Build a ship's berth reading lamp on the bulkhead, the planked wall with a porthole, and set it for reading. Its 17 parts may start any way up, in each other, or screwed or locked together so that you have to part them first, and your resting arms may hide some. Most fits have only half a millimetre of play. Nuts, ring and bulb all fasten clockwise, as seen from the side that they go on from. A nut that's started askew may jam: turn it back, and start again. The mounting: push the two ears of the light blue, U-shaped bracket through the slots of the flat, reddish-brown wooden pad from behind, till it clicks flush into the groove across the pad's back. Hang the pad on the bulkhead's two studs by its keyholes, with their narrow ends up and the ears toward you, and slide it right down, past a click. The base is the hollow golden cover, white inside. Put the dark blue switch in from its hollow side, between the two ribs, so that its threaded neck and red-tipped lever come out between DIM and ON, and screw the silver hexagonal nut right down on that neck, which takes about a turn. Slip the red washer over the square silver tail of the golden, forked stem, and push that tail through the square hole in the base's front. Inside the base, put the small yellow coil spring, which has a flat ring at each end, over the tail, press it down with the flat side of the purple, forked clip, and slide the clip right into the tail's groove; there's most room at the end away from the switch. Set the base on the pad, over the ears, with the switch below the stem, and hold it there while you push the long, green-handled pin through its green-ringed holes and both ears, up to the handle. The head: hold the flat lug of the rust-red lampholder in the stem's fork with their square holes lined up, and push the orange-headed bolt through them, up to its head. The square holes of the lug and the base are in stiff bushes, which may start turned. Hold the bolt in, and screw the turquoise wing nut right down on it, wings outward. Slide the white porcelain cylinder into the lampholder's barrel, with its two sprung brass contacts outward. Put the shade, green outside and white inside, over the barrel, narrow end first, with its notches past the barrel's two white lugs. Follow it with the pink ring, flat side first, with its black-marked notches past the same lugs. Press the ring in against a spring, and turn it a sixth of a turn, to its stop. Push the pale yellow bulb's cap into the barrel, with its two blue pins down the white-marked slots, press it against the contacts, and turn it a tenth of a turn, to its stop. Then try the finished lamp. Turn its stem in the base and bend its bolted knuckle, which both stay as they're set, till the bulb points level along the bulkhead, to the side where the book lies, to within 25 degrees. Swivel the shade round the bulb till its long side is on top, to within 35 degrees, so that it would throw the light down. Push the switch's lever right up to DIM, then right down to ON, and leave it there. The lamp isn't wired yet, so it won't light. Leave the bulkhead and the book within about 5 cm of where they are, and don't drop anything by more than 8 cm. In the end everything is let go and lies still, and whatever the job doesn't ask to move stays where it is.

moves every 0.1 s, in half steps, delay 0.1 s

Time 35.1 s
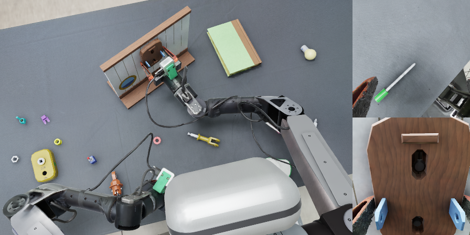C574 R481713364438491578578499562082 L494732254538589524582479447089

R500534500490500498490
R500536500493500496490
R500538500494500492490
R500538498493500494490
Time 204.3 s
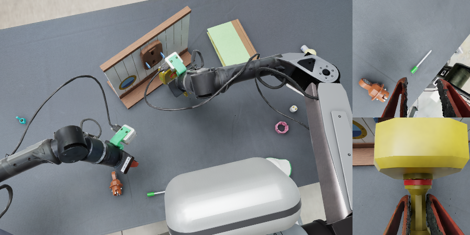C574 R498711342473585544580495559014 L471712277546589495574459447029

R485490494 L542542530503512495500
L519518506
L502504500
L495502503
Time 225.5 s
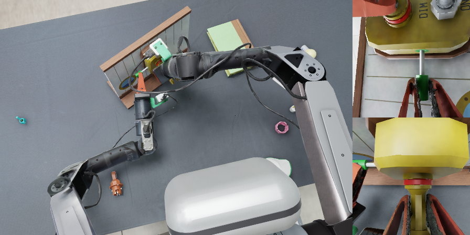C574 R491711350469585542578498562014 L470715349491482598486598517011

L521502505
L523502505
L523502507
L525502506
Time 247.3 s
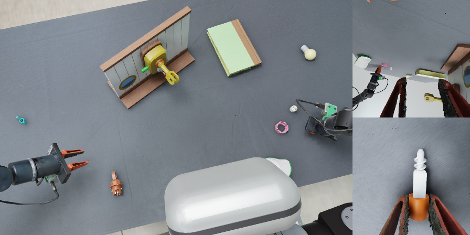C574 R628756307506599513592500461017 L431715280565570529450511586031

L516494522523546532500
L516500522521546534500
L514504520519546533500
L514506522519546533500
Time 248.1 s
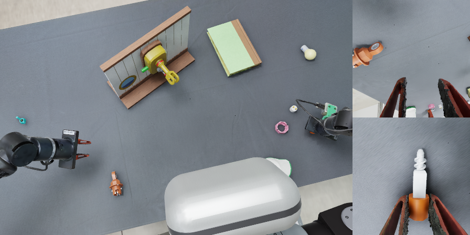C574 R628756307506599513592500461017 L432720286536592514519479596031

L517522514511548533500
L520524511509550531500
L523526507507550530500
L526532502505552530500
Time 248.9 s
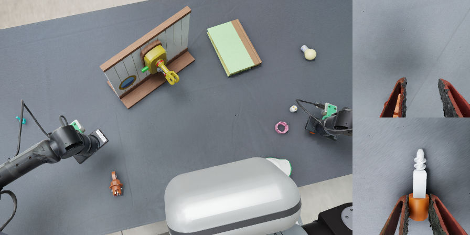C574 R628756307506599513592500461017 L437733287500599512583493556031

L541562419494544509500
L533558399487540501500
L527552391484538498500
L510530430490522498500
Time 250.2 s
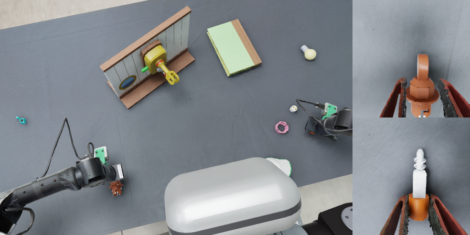C574 R628756307506599513592500461017 L445746266500600504597500525031

L506466571508458473516
L496452589511450472509
L494450583509452471500
L496450571507452471500
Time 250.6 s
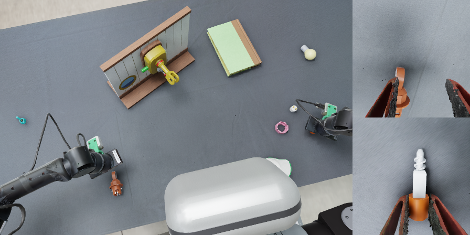C574 R628756307506599513592500461017 L448738279519598511583478551046

L494450564505452470500
L495450556501454467500
L492452552497454467500
L492456543495456466500
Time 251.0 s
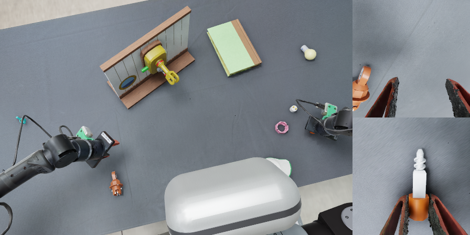C574 R628756307506599513592500461017 L449730288534592519559463572046

L493460539495456466500
L489466530491454467500
L488468526487456466500
L487476520485458466500
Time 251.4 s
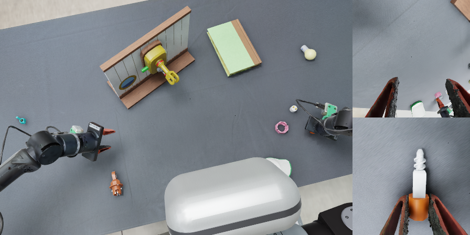C574 R628756307506599513592500461017 L449721295551581527519459589046

L487482513483458467500
L484490507479458466500
L483496502479460466500
L482504496475460468500
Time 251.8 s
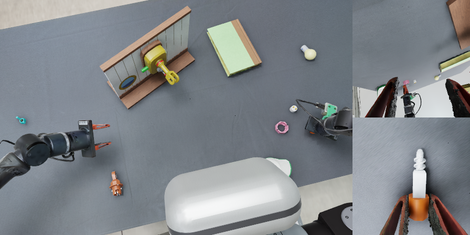C574 R628756307506599513592500461017 L448717298562571534483470594046

L481508492472460469500
L480512487472460469500
L481518483470462469500
L479526477468464470500
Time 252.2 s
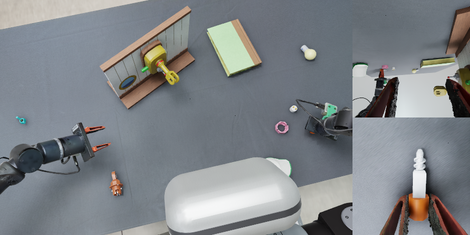C574 R628756307506599513592500461017 L446718295568563538455496589046

L479528475466464470500
L481532467463464471500
L482536463463464473500
L485540458461466473500
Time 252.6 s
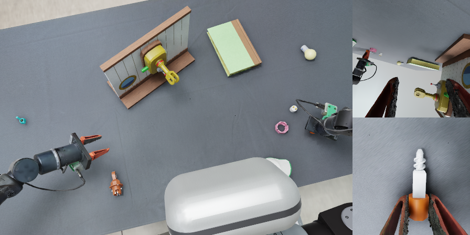C574 R628756307506599513592500461017 L443723290571557540437528572046

L488542454461468473500
L492544447459468474500
L492544443459470474500
L494544437459470474500
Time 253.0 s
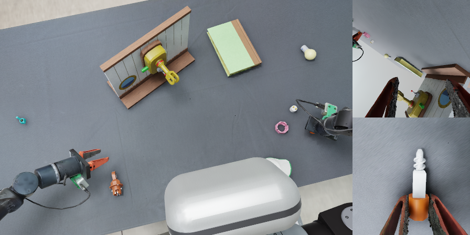C574 R628756307506599513592500461017 L441729282573555541432554549046

L492546435456470476500
L496544427454472475500
L498542426454472477500
L501542422454472477500
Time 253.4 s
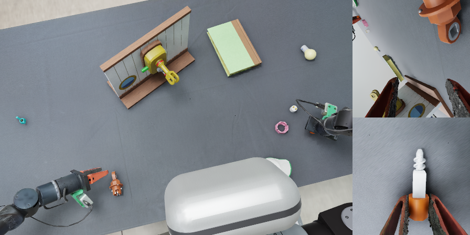C574 R628756307506599513592500461017 L440738268574554540438578511046

L504540419456472478500
L505538413454472477500
L506534411452474479500
L503522443470486487500
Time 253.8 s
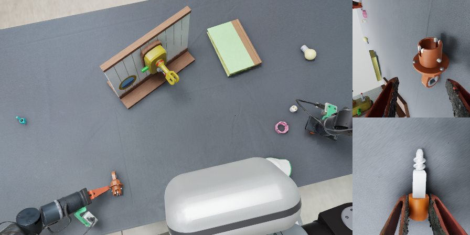C574 R628756307506599513592500461017 L442744255576553538451585479046

L501510478491496496500
L499504496
hold
hold
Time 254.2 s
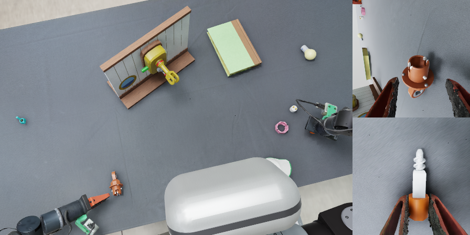C574 R628756307506599513592500461017 L442746250576554537455584469046

hold
L512508509
L521512517498502500500
L524514520
L519508517
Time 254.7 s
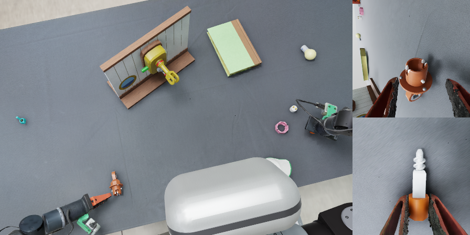C574 R628756307506599513592500461017 L444748251576554535456584468046

L518506512
L514506509500500498500
L517506508
L519506508
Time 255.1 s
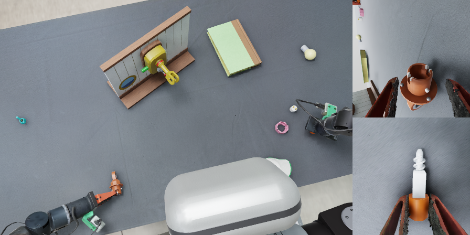C574 R628756307506599513592500461017 L447749252577553535456584468046

L517508508
L517508508
L513506505
L508504502
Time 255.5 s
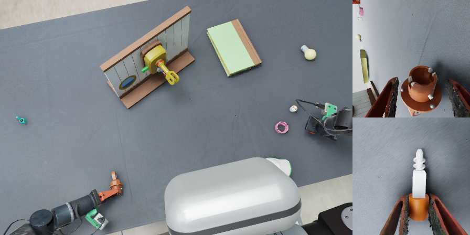C574 R628756307506599513592500461017 L449750254577553536456584469046

L504502501
hold
hold
hold
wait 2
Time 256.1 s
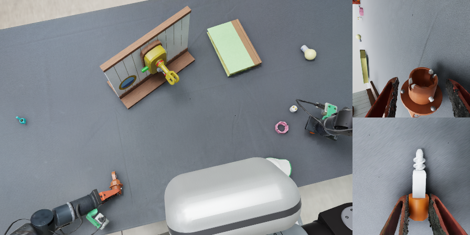C574 R628756307506599513592500461017 L449750254577553536456584468046

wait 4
L502500500500500498463
L500500500500500498463
L498500498500500500477
L496498499500500500482
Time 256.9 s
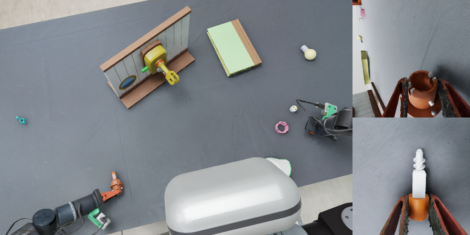C574 R628756307506599513592500461017 L450750254577553535457585469029

L496498499500500500482
L496500499500500500482
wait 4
L496466509515508506490
L492434517529518509490
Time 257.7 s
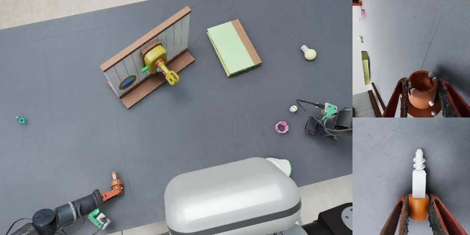C574 R628756307506599513592500461017 L450750254578552535456585470029

L506438538541526509490
L522462558551530510490
L538474566552530506490
L547474566549530503490
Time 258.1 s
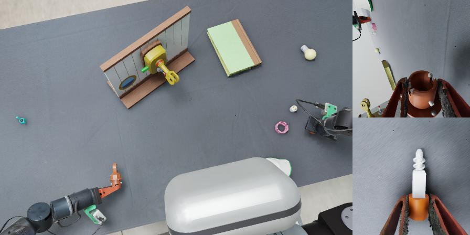C574 R628756307506599513592500461017 L453740262581546535447584511029

L541472563546528504490
L539470562548528505490
L540470560548528505490
L540470558548526505490
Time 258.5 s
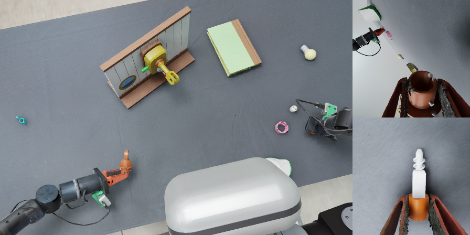C574 R628756307506599513592500461017 L459736271586540533449574544029

L540470556550526507490
L539468554548526507490
L537468552550526507490
L537468552550526507490
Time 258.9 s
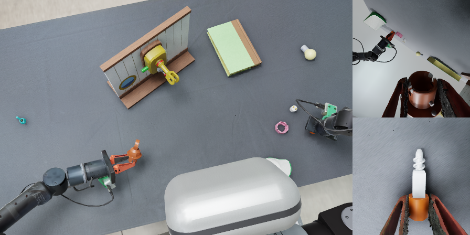C574 R628756307506599513592500461017 L467730282590533529458547578029

L536470547550524507490
L536468547550524507490
L537468545550524507490
L537468545552524508490
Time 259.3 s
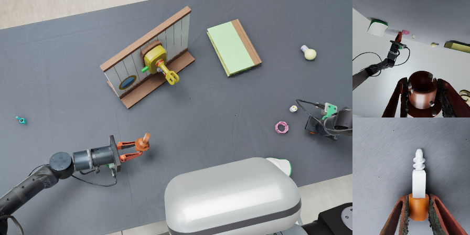C574 R628756307506599513592500461017 L473725290593529524471514595029

R497462512504496499490 L535470543550524507490
R494424525511490498490 L536470541549522509490
R479428565523482499490 L534470541549522509490
R470452598531478499490 L534468539552522508490
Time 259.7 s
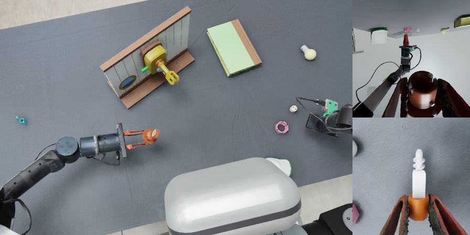C574 R626749310505598518594501466017 L478721296594528519485482597029

R452468604537468498490 L534470541552522508490
R440472601541462499490 L535470537549522509490
R434474590535464498490 L535470537549522509490
R430476583530468496490 L533470534552524508490
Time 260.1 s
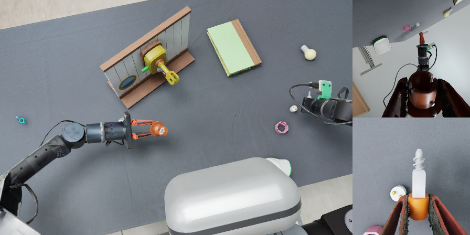C574 R617741331500589545600504491017 L485716304595528514504444583029

R420476580533464497490 L531472536552522508490
R413474577537458498490 L531472534549522509490
R412480564531462497490 L532472532549522509490
R411486556526466496490 L531472534549522509490
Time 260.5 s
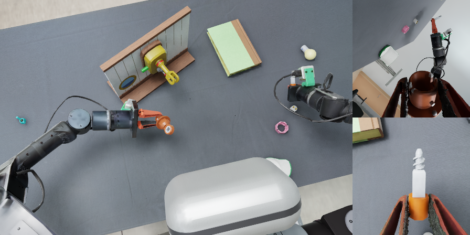C574 R602735347488576564598500518017 L490712310595530510520419555029

R399486549530462495490 L532474532549522509490
R393482547536456494490 L532474532551524510490
R390486534532460495490 L532474532552524508490
R394494525526468496490 L530474531550522507490
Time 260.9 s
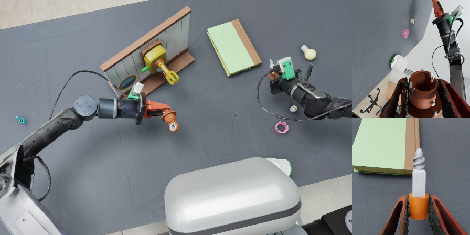C574 R583730357473560575590488542017 L495708315594533506532407518029

R385494517530462493490 L528476529549522509490
R380494512537456492490 L528476529549522509490
R383500502532462493490 L528474531549524509490
R386504495526470494490 L528476529549524511490
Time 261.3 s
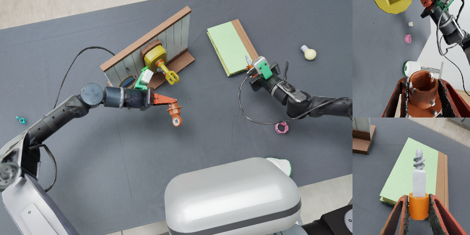C574 R562727361455543579575469559017 L499705320593538503537410479029

R382500487533466491490 L528476531549524511490
R379498483541460489490 L528476529549524509490
R382504477541462489490 L526478531549524509490
R387506474540468488490 L524478528547524511490
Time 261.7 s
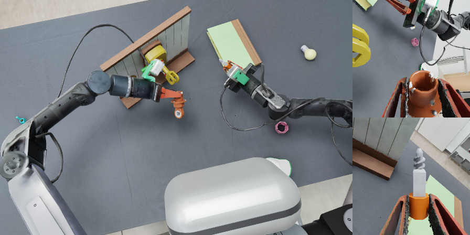C574 R543724360441527576558449563017 L503702325590543502537424447029

R392502471541472489490 L524478530547524511490
R394498470543474489490 L524478528549526511490
R406494472543478489490 L524480528549526511490
R413488476545482490490 L524478530546526513490
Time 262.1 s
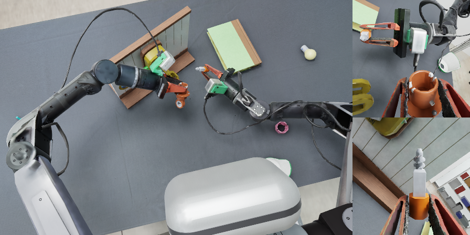C574 R522722355427506569540422549017 L507699331587550502528454416029

R429478486550490489490 L522478530546526513490
R440472493551494491490 L522478530548526513490
R464486494528498496490 L516484518527516508490
R484502496506500499490 L508488508508504502490
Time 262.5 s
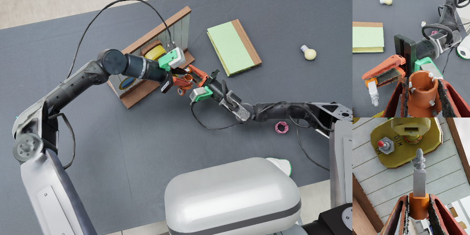C574 R511716354424490564532408524017 L510697336583556503516482403029

R497506497 L503494505
R500508500 L502496502
R502508500 L500496502
R502508498 L500496502
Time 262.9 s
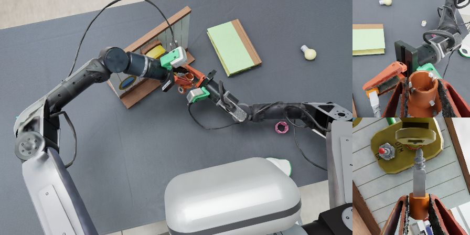C574 R510716354424490564532408524017 L510697336583556503516482403029

R502504498 L502496502
hold
hold
hold
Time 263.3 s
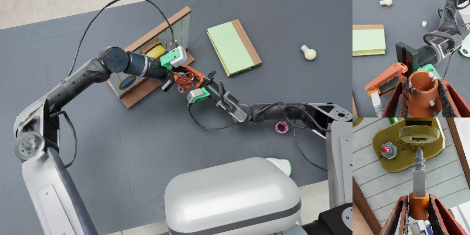C574 R510717353424490564532408524017 L510696336583556504516482403029

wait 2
L500506500
L500512500500500502490
L500518500499500504490
L502514498
L502506500
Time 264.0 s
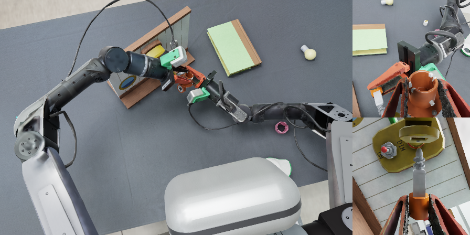C574 R510717353424490564532408524017 L510697337582557504516484403029

L500502502
L497502503
L497504503
L500504502
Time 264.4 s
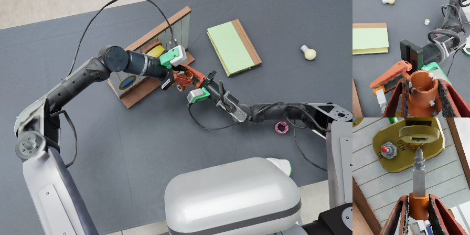C574 R510717353424490564532408524017 L509697338581558505517484403029

L502504498
L503504497
L503504497
L503504497
L503504497
L502502498
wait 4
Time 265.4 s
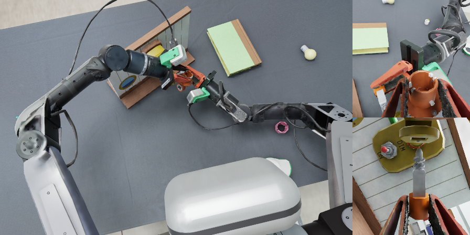C574 R510717353424490564532408524017 L509697338582558504517484403029

L496504499
L495508497
L496506501
L497504503
L496500507
L494500507
hold
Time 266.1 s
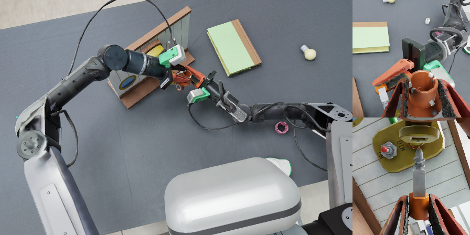C574 R510717353424490564532408524017 L508698339581558504517484403029

hold
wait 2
L497500503
L492500508500500502490
L491500510
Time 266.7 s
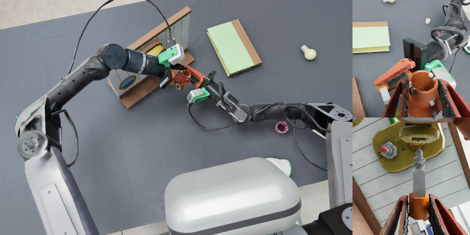C574 R510717353424490564532408524017 L508698339581558504517483403029

L493498511
L493498511
L493500511
L491498510
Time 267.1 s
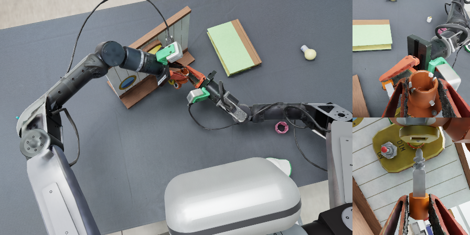C574 R510717353424490564532408524017 L506699341581558504517483403029

L491498512
L493498513
L493498513
L489498514
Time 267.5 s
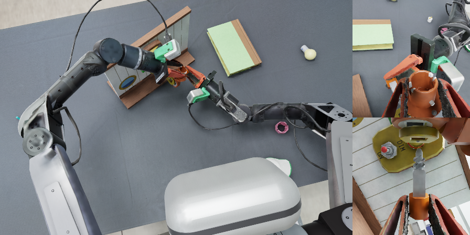C574 R510717353424490564532408524017 L505698342582558503516482403029

L489498514
L491498510
L497498505
hold
